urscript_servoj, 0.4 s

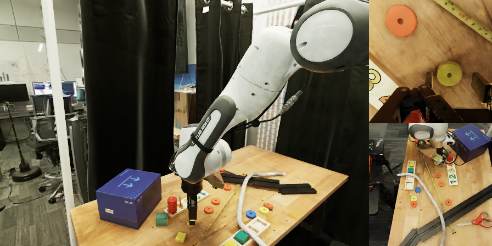R joints 7 31 -4 -120 6 151 -49, 584 27 27, 0 0 -100, -73 68 0, 52. Camera 143 480 537, 70 -67 -24, -70 -71 -2
servoj([0.1200, 0.5408, -0.0752, -2.0875, 0.1088, 2.6329, -0.8558])
rq_move(94)

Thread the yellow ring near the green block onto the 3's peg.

servoj([0.1164, 0.5746, -0.0698, -2.0736, 0.1155, 2.6536, -0.8621])
rq_move(95)
